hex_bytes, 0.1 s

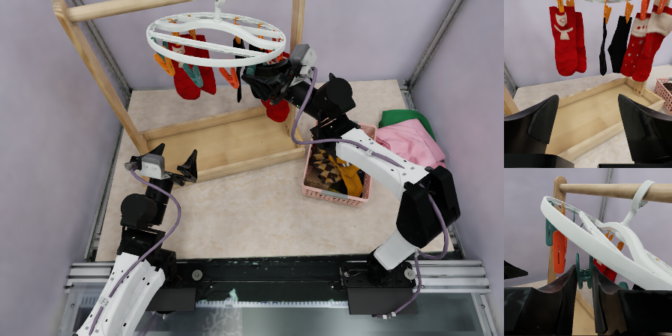R -26 509 528, -84 -40 36, 45 -14 88, 20. L -223 671 426, 23 -23 94, 97 0 -24, 87. Camera 955, -4 88 48, 100 4 0

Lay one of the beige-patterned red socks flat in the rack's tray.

7F37D58327D18057EFFFF8017D487E807825800000
